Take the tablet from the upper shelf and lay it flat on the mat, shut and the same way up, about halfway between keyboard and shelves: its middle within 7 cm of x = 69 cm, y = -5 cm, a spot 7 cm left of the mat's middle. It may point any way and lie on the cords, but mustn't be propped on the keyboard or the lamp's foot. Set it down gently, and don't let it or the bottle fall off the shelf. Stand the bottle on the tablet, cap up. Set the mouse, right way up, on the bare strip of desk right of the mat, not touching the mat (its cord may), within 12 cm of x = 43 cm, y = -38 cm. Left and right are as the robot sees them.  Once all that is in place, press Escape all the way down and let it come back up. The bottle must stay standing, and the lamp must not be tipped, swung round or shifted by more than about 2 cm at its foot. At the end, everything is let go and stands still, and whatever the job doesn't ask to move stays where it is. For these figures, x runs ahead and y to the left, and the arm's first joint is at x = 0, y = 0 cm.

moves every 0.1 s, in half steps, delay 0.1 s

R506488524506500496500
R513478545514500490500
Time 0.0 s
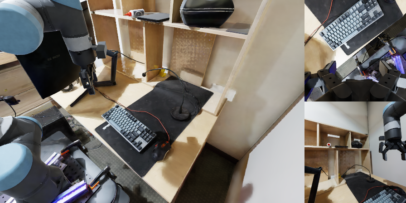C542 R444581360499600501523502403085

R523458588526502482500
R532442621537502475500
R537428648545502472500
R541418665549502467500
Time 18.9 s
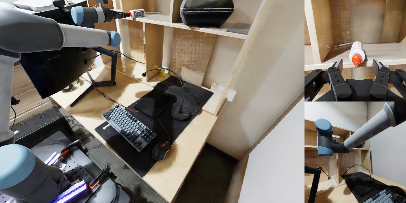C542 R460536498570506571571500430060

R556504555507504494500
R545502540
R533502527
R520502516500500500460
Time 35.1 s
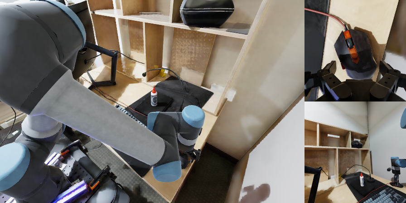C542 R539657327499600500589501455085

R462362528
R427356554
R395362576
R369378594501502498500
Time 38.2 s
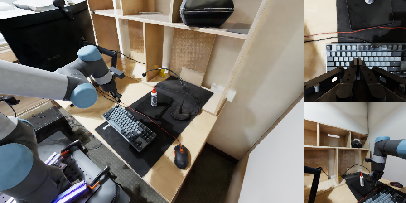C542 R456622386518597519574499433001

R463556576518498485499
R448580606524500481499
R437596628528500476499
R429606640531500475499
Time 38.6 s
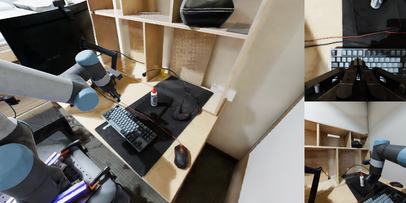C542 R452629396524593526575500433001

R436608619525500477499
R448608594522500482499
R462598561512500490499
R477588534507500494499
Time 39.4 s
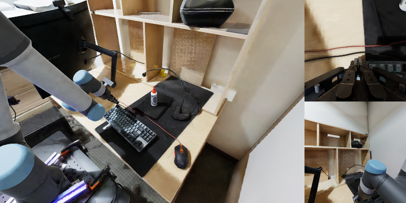C542 R444648412533587537575500434001

R498518499
R498510499
R498508499
R498506499
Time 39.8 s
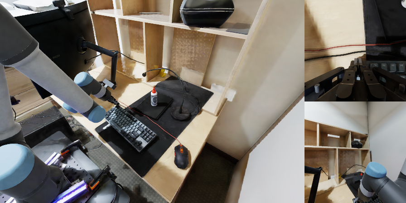C542 R444650412534587537575500434001

hold
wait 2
R498482499
R498460499
R494428493499500502540
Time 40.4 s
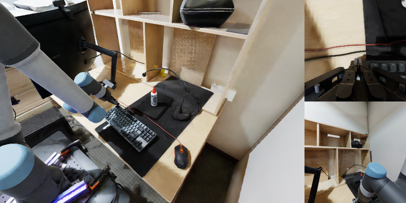C542 R444650412533587537575500433001

R491402490500500500540
R483372483502500501540
R477352476502500501540
R477360476503500499540
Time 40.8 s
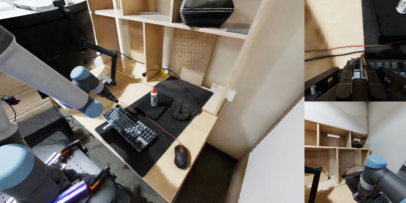C542 R443639410533587536575500433029

R477372476503500499540
R485408484503500499540
R491438490503500499540
R495462496500500500531
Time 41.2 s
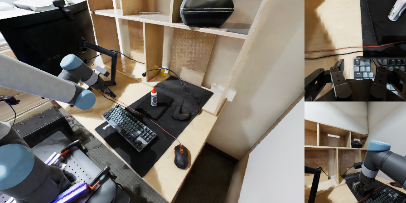C542 R440627408533587537575500433061

R498476499500500500517
R499484502500500500505
R501488503
R501490503
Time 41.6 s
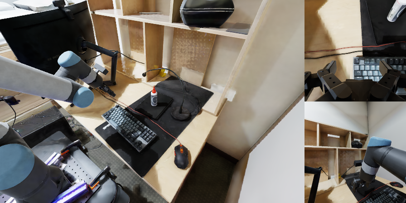C542 R440624407533587537575500433085

R501494503
R502496501
hold
hold
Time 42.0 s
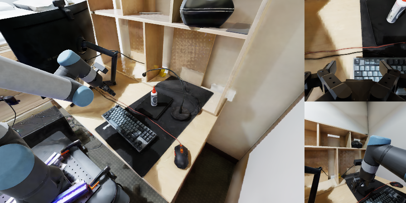C542 R440623408533587537575500433085

hold
hold
hold
hold
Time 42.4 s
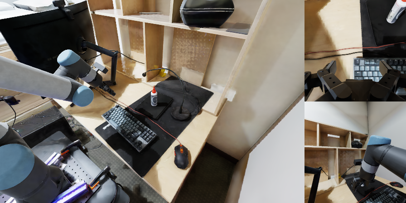C542 R440622408533587537575500433085

hold
hold
hold
hold
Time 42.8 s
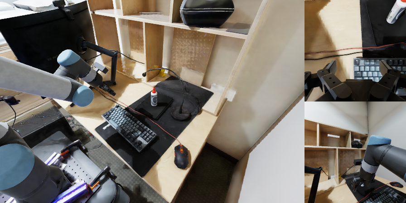C542 R440622408533587537575500433085

hold
hold
hold
hold
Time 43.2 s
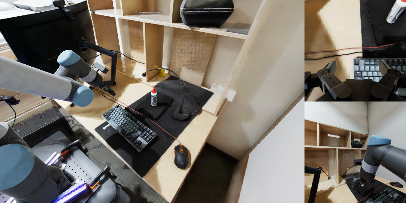C542 R440623408533587537575500433085

done
